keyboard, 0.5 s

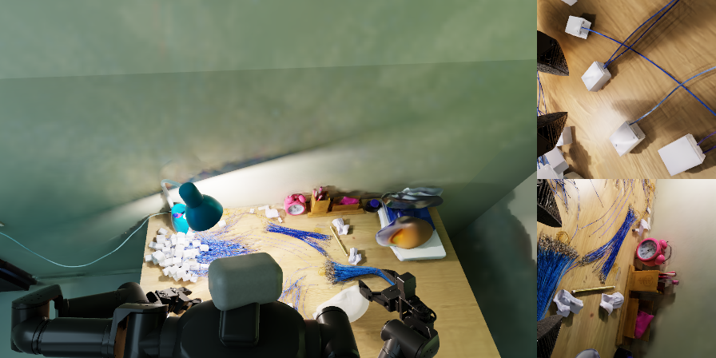R 401 1167 371, -33 58 74, 92 2 39, 92. L -257 1333 328, 29 90 33, -81 4 58, 40. Camera 1388, 2 83 56, 100 -3 0

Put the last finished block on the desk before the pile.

L> r2 w15 k3 q20
